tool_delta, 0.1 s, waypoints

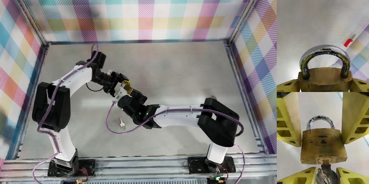R -28 814 473, -19 47 86, 53 -69 49, 18. L -61 818 507, 78 63 -1, 52 -63 57, 47. Camera 948, 0 86 51, 100 0 0

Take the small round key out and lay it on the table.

R493501500507503497482 L492502504500494499455
